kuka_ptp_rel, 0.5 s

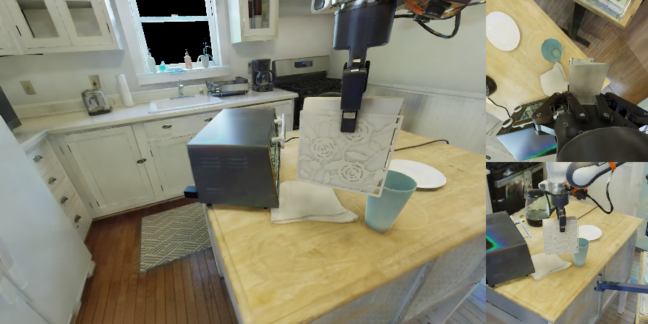R joints 4 -12 9 -128 1 114 -11, 465 108 279, -4 -1 -100, -40 92 0, 41. Camera 302 469 400, 71 -53 -47, -63 -78 -7

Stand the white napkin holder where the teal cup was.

PTP_REL {A1 1.80, A2 7.34, A3 2.60, A4 -1.35, A5 -1.49, A6 8.74, A7 0.59}
GRIP(1.6)
